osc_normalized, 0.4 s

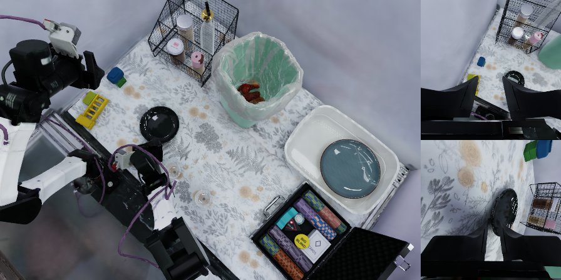R 215 211 24, 32 74 -59, 59 33 73, 25. L 247 411 301, 75 33 -57, 40 -91 1, 59. Camera 188 -95 963, 18 16 -97, 66 -75 0

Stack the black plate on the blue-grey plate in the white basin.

[0.007, 0.005, -0.007, 0.002, 0.000, -0.008, 0.56, 0.000, 0.000, 0.000, 0.000, 0.000, 0.000, -0.29]
